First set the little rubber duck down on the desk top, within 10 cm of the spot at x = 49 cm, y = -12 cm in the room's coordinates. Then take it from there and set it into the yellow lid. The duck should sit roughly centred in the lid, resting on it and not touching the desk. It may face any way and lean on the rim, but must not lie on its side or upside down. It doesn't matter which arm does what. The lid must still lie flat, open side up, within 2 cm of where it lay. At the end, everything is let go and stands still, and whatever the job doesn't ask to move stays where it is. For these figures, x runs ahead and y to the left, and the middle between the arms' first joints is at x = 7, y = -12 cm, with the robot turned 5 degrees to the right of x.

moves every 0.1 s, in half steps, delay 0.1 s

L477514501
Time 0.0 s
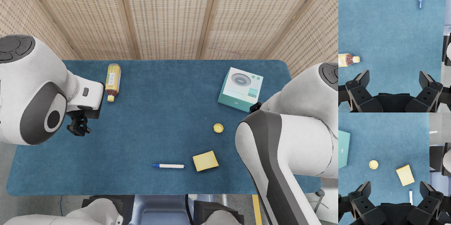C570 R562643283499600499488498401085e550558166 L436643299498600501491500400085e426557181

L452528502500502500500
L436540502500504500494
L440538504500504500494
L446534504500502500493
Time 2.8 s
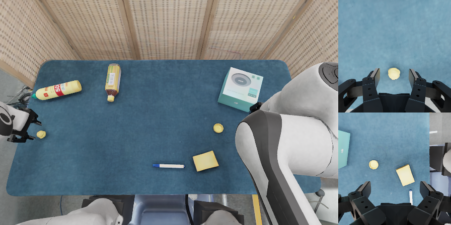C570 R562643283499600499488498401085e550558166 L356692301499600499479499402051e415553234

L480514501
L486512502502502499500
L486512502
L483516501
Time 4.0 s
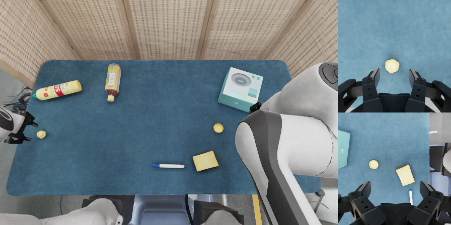C570 R562643283499600499488498401085e550558166 L349698301500600500478500402051e412557246

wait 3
L495526507
L489552512
L491572511
L495568507
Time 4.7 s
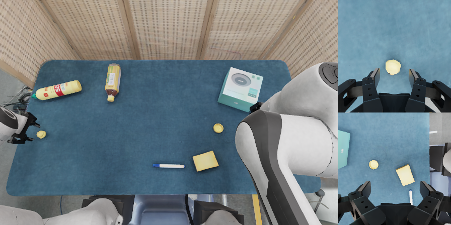C570 R562643283499600499488498401085e550558166 L347707303500600499478499402051e411560252

L498532504500500500460
L496506501500500500460
L498494504500500500460
L502496499500500500463
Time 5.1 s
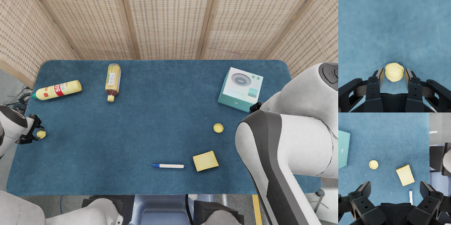C570 R562643283499600499488498401085e550558166 L347711303500600500478500402024e409564257

L500500497500500500473
L500500497500500500480
L500500497500500500480
L502500499500500500480
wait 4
L500470500
L500440500
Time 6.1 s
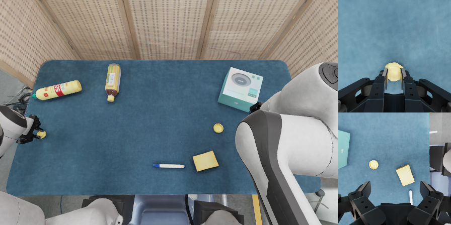C570 R562643283499600499488498401085e550558166 L347710303500600500478500402020e409562254

L500418500
L502422499
L500462497
L501490502
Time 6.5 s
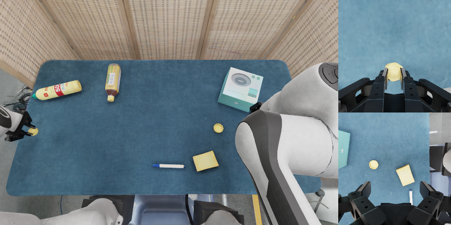C570 R562643283499600499488498401085e550558166 L347695303500600500478500402020e412557246

L500508500
L498504504
L498498504
hold
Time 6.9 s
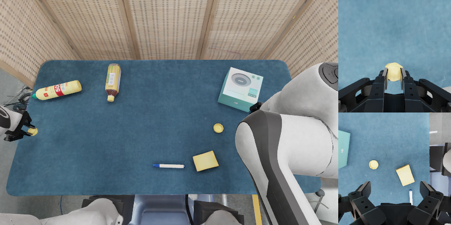C570 R562643283499600499488498401085e550558166 L347696303500600500478500402020e412557245

hold
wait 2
L531500502
L559500505
L579500506500496500490
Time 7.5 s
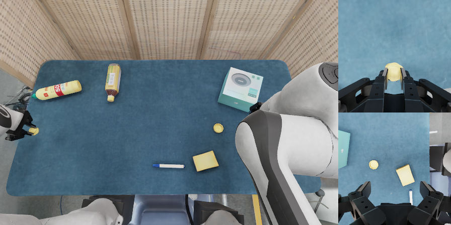C570 R562643283499600499488498401085e550558166 L353697304501600499478500402020e414556243

L572498504
L565498502
L569498504501498502490
L569500504501496502490
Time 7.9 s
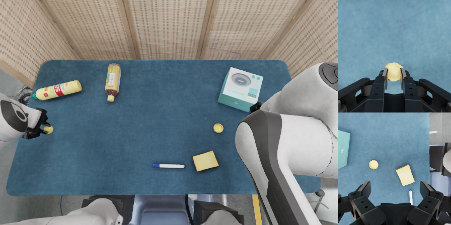C570 R562643283499600499488498401085e550558166 L368696305501600500480500402020e417553238

L569500504
L569498504500496503490
L570498506
L569498504
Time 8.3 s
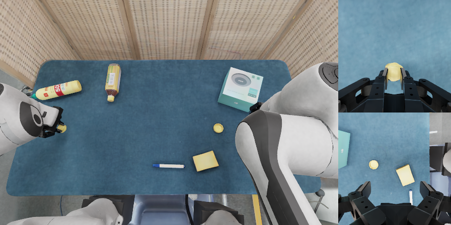C570 R562643283499600499488498401085e550558166 L385696306500600499482499402020e420552233

L568500505500498500490
L569500504500496500490
L570500506
L569498504501496502490
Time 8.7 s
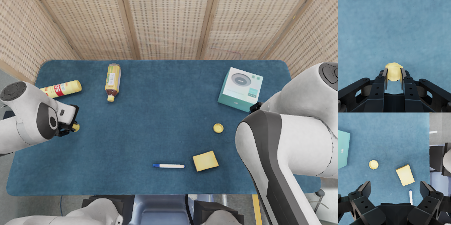C570 R562643283499600499488498401085e550558166 L398697307500600499484499401020e422551231

L568498505
L569498504
L570500506500496500490
L570500506
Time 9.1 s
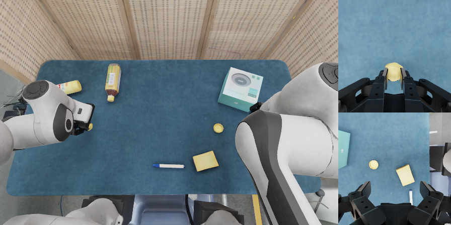C570 R562643283499600499488498401085e550558166 L412697309500600499486499401020e424551230

L570498506
L569498504501496502490
L569498504
L569500504
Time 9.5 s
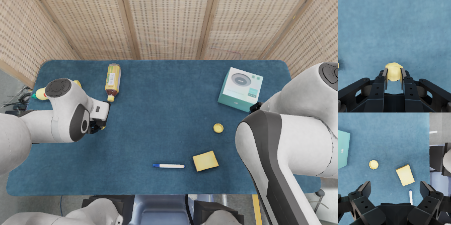C570 R562643283499600499488498401085e550558166 L427696310500600499488499401020e427551230

L569500507502496499490
L570500508
L570502508
L569502507500496500490
